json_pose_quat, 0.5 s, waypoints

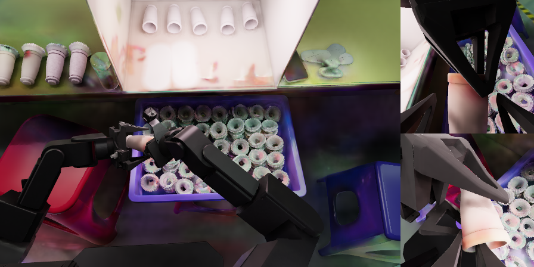R 398 -75 25, 20 61 -77, 68 -65 -34, 16. L 425 -58 14, 25 -89 -37, -80 2 -60, 79. Camera 107 -176 750, 42 -5 -91, -5 -100 3
{"right": {"position": [0.398, -0.075, 0.025], "rotation": [0.267, -0.884, -0.319, -0.212], "gripper": 0.016}, "left": {"position": [0.425, -0.058, 0.014], "rotation": [0.164, 0.449, -0.696, 0.535], "gripper": 0.079}}

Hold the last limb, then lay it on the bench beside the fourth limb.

{"right": {"position": [0.398, -0.073, 0.026], "rotation": [0.270, -0.883, -0.318, -0.213], "gripper": 0.000}, "left": {"position": [0.425, -0.058, 0.013], "rotation": [0.162, 0.449, -0.697, 0.534], "gripper": 0.023}}
